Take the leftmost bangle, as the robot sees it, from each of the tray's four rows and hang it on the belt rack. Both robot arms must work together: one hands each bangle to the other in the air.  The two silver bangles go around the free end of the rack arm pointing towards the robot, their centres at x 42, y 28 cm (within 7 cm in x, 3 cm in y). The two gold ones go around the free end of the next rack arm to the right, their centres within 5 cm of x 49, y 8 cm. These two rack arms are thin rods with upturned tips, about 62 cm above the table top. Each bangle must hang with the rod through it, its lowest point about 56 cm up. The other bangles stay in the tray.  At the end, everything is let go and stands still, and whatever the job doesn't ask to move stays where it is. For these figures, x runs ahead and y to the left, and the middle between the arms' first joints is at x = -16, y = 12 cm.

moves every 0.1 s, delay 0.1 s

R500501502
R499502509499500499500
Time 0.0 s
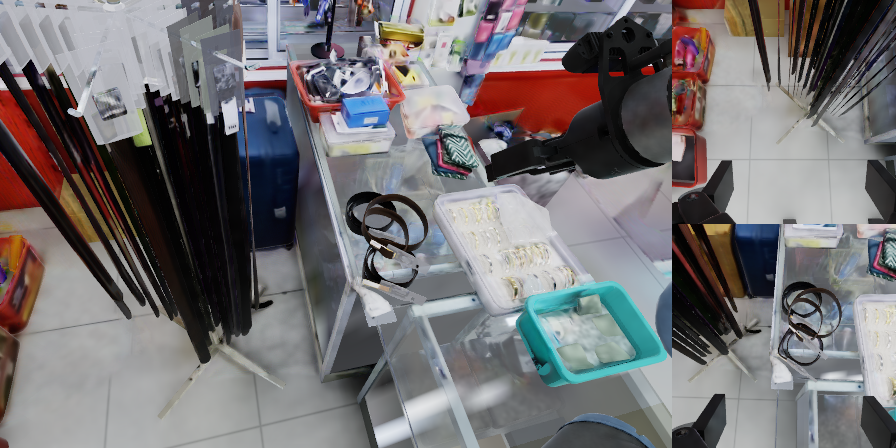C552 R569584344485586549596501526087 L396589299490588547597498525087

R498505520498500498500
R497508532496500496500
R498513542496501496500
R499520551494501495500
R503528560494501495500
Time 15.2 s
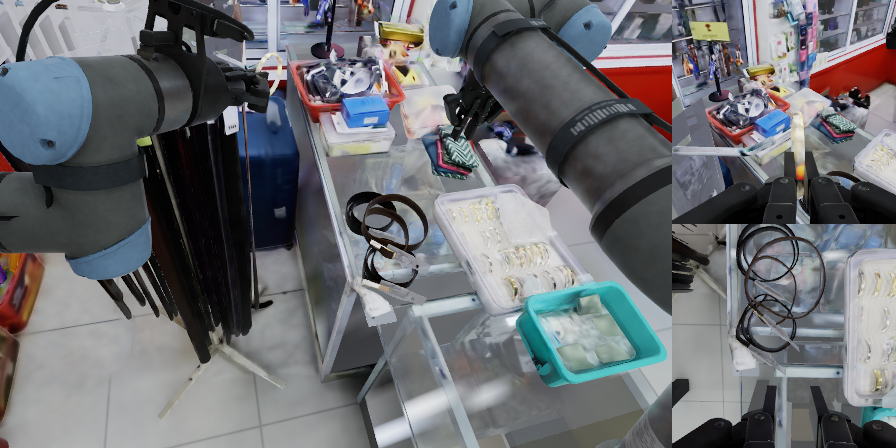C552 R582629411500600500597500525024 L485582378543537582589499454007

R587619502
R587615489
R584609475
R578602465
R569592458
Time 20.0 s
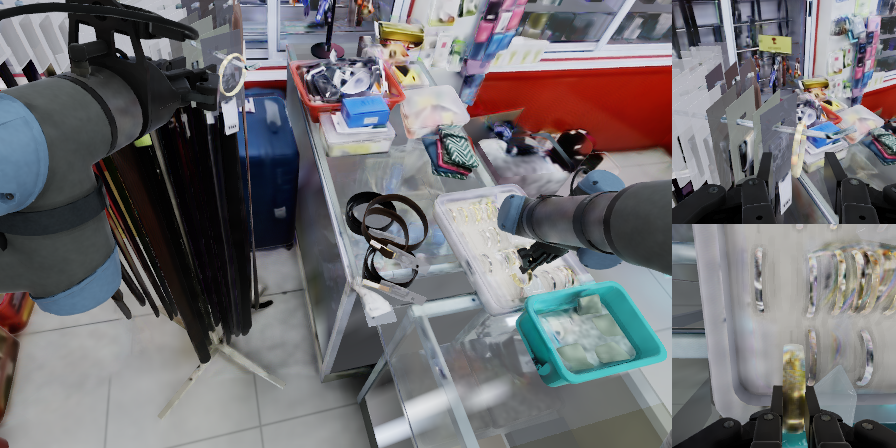C552 R647705386500600500597500524015 L465578373523531592597500476037

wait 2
L504502501
L514509503501498500500
L530519505501497501500
L545529505501496501500
L558535502502496502500
L567540494503494501500
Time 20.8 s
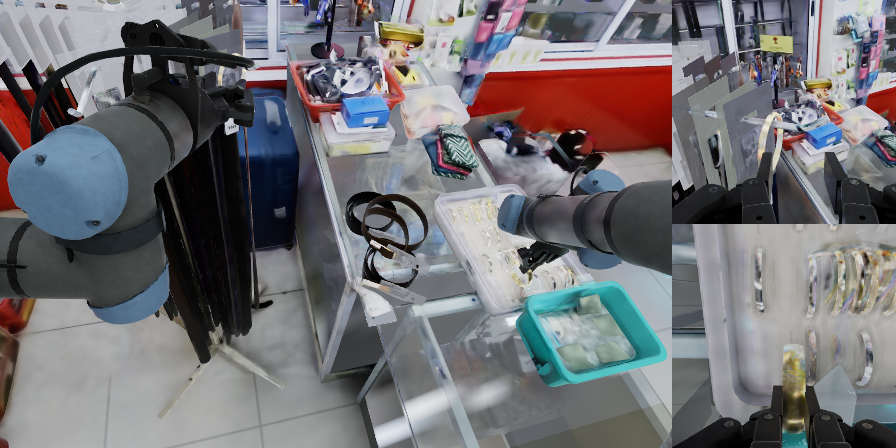C552 R647705386500600500597500524015 L474583375519530593598501479037

L573541485504494500500
L573541474505494499500
L569539466506495498500
L561536461505495498500
L551531461504495497500
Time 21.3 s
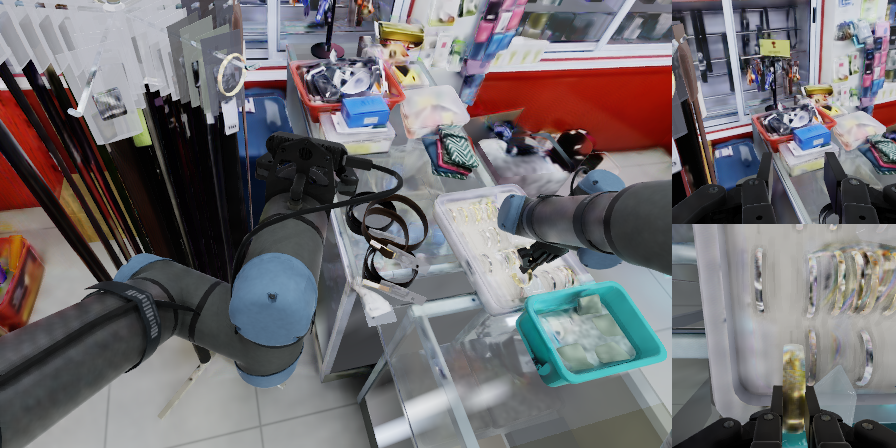C552 R647705386500600500597500524015 L508602365510522597599502489037

L537524466503496498500
L523516477503498498500
L510507490
L503503498
hold
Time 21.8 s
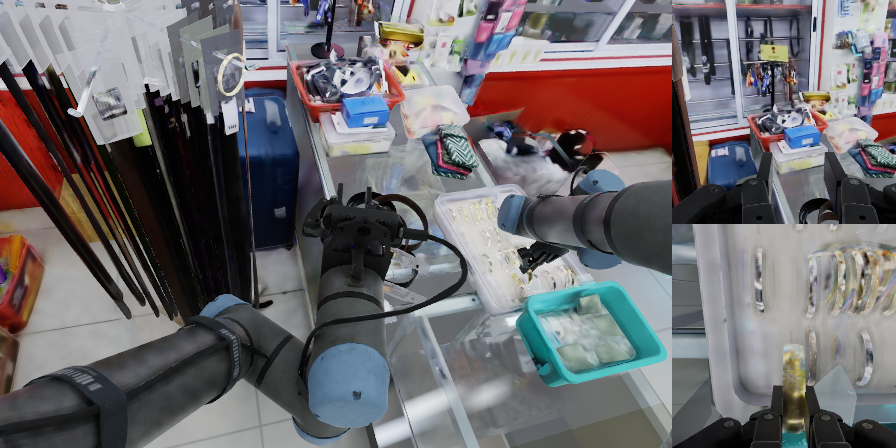C552 R647705386500600500597500524015 L521610354506517598600500494037

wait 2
R496497503
R485489510500501500490
R467476521500502500490
R448462530500504501490
R430449535500505501490
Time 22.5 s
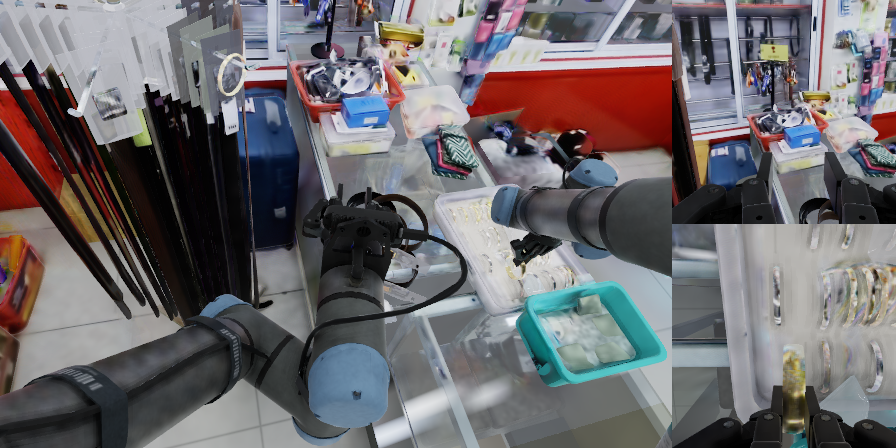C552 R639700390499600499598501522015 L521610354506517598600500494037

R414438534499506501490
R401429530499506500490
R390422521499506500490
R383417509499507500490
R380413495498507501490
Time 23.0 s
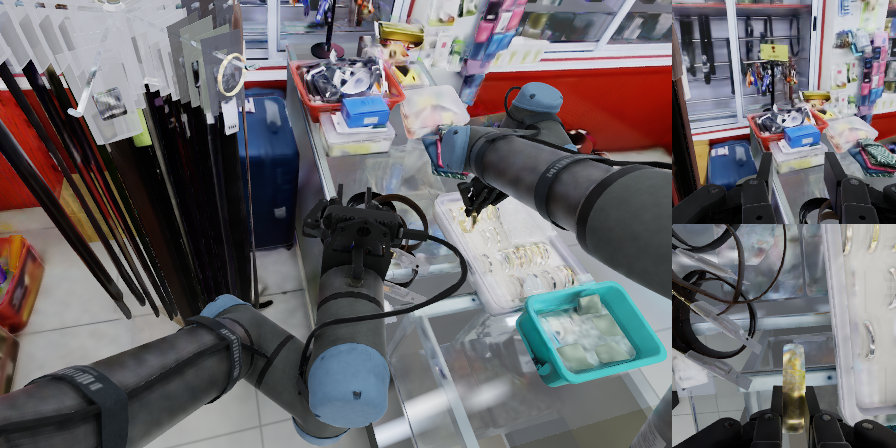C552 R596669402499600497599502513015 L521610354506517598600500494037

R383412481498507500490
R389413468499507500490
R399417457499507499490
R412422449499507499490
R427430446498506499490
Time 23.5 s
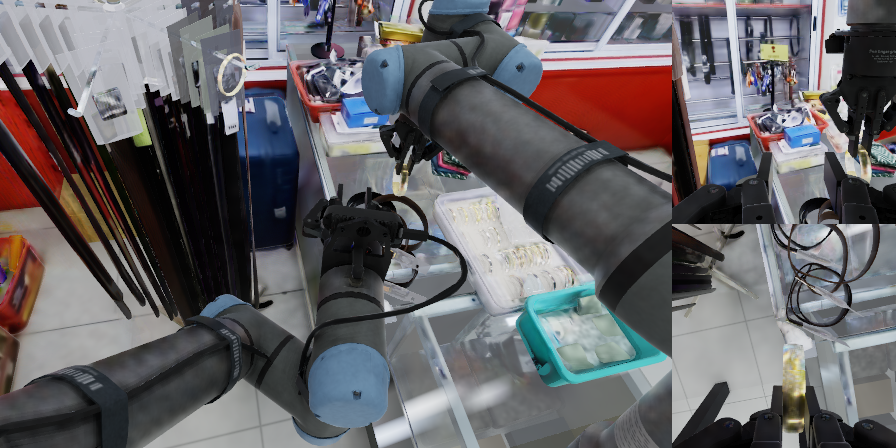C552 R545630389499600495600502501015 L521610354506517598600500494037

R442439447499505500490
R456451454499504500490
R470463464500503499490
R483478478
R493490491
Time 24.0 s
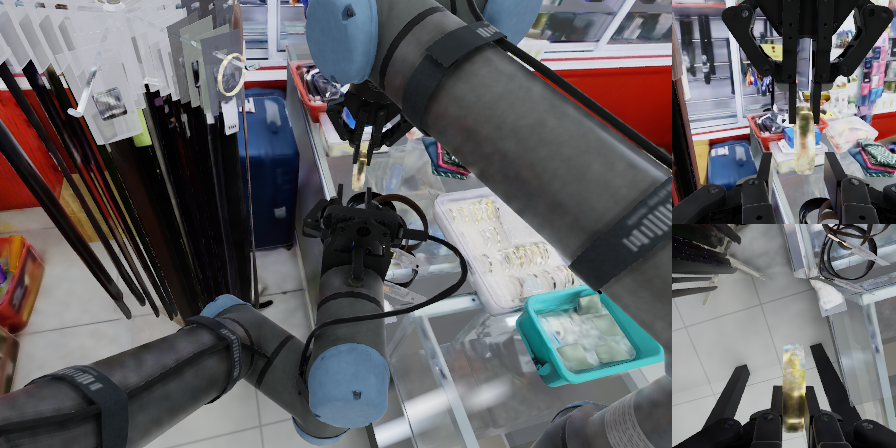C552 R523606368499600493600500494015 L521610354506517598600500494037

R498498499
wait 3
L501500505
L502500510
L502499514
L501499514
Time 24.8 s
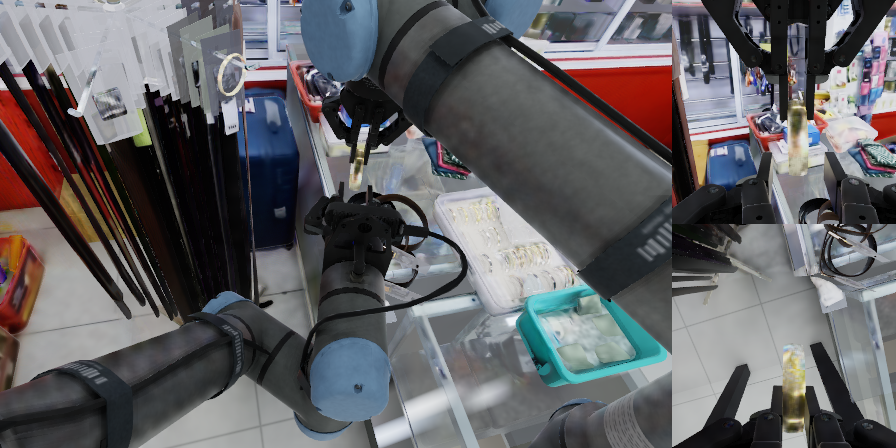C552 R522605366500600493600500494015 L522610356507517598600499493037

L501499514
L502499514
L501499509500500500462
L500499505500500500462
L499499502500500500463
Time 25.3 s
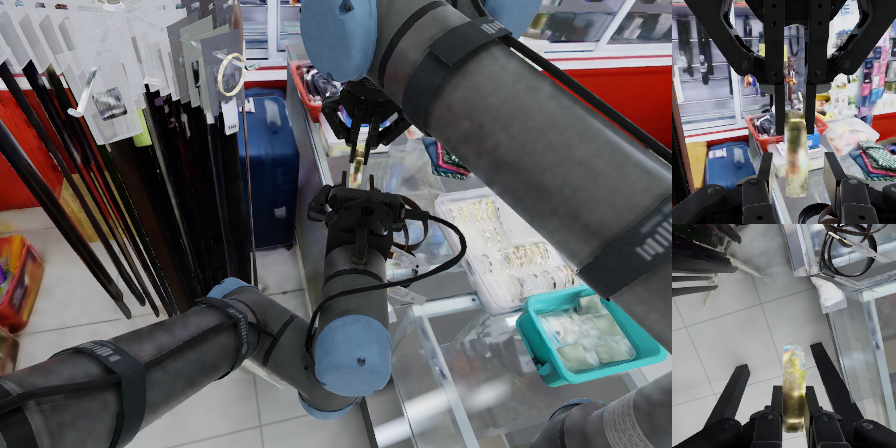C552 R522605366500600493600500494015 L523610361507517598600499493029

L499499501500499500479
L500499501500500500484
L500499501500500500484
R500499499499500500517 L500499501500500500484
R500498499499500501517
